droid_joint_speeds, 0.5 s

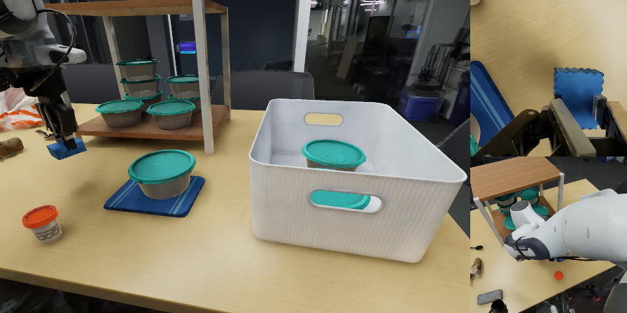R joints 35 -2 6 -137 -3 134 43, 366 317 108, 0 -3 -100, -1 100 -3, 36. Camera 174 -316 338, 71 54 -46, 59 -80 -2

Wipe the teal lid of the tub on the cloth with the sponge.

[-0.14, -0.12, -0.25, -0.02, -0.04, -0.09, -0.71, 1.00]
